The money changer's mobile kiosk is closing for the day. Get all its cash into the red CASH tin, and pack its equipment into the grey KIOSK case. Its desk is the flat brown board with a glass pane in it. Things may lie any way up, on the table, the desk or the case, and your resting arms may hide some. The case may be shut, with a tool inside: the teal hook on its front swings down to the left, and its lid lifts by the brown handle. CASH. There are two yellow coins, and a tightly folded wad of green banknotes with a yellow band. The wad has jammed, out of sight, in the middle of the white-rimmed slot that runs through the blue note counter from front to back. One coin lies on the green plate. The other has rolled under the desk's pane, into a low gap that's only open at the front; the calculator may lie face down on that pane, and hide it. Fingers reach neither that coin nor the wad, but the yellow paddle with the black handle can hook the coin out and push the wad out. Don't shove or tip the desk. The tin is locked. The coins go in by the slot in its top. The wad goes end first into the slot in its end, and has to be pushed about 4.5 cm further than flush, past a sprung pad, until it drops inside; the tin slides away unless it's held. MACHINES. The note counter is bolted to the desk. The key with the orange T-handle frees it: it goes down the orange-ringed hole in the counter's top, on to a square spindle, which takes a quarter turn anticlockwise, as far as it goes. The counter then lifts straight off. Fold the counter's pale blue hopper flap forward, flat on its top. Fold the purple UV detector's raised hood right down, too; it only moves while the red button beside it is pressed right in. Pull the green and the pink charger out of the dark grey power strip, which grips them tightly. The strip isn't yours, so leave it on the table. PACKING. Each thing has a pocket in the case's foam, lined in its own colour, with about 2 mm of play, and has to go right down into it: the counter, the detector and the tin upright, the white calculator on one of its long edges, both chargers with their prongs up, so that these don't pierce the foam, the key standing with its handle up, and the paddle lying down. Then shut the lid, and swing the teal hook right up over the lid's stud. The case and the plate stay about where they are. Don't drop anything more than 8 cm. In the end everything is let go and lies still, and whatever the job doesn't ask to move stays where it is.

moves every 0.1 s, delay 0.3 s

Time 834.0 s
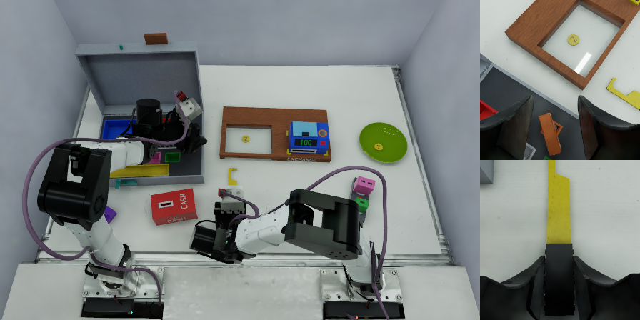C561 R496740341502550586600500498030 L474717393577542549554500416050

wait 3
R500496500
R500494500
R500484500
R499475500
R497467499499501501490
R494461500
R492474503499502503490
R495491504499503503490
R498503504499503502490
R500508506499503501490
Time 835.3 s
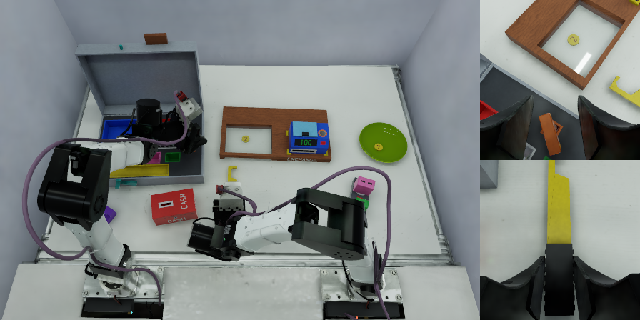C561 R494734341502552586600499498030 L474717393577542549554500416050

R499509508
R497506509
R495503509501501503490
R494502508502500503490
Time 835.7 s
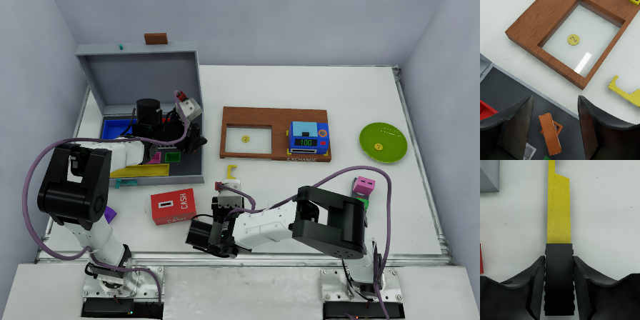C561 R495736342505553584600497496030 L474717393577542549554500416050

R495504508502500503490
R497505508
R499505507
R500503505
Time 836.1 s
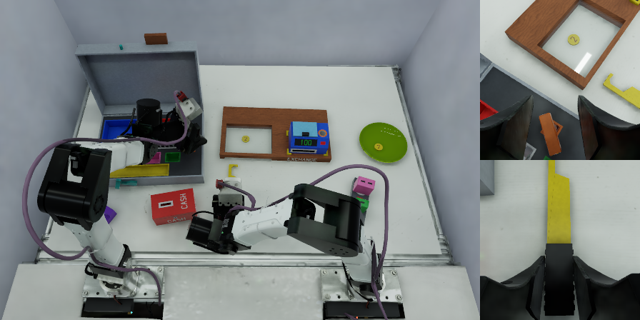C561 R494738344504553585600499495030 L474717393577542549554500416050

R500502502
hold
hold
R502501501
